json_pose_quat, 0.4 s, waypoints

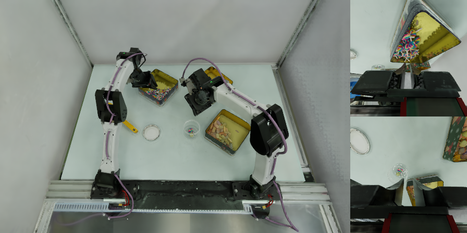R 337 -59 127, 28 28 -92, 62 -78 -4, 29. L 511 160 95, 13 -28 -95, 98 -9 16, 13. Camera -179 13 951, 51 3 -86, 2 -100 -3
{"right": {"position": [0.337, -0.059, 0.127], "rotation": [0.087, -0.926, -0.319, -0.182], "gripper": 0.029}, "left": {"position": [0.511, 0.160, 0.095], "rotation": [0.148, 0.738, 0.657, -0.045], "gripper": 0.013}}

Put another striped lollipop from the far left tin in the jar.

{"right": {"position": [0.408, -0.095, 0.131], "rotation": [0.030, -0.910, -0.355, -0.210]}, "left": {"position": [0.512, 0.156, 0.069], "rotation": [0.135, 0.740, 0.656, -0.057]}}
